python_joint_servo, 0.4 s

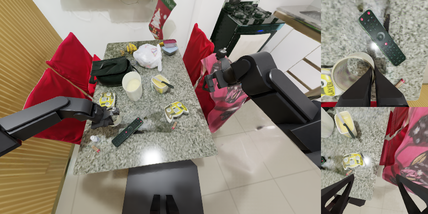R joints -34 40 39 -114 -44 -26 89, 545 -210 239, 39 14 -91, 34 -94 1, 99. L joints 25 -59 -52 96 41 -46 -49, 417 287 72, 3 -27 -96, -98 -18 2, 5. Torso joints 60. Base. Camera 218 24 581, 52 1 -86, 2 -100 0
right.servo_j([-0.599, 0.702, 0.675, -1.992, -0.771, -0.457, 1.553])
right.gripper.move(0.099)
left.servo_j([0.439, -1.036, -0.915, 1.680, 0.711, -0.795, -0.861])
left.gripper.move(0.005)
torso.move(0.060)
base.move(0.000, 0.000, 0.000)

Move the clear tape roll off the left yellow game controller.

left.servo_j([0.400, -1.098, -0.903, 1.703, 0.689, -0.800, -0.803])
left.gripper.move(0.000)
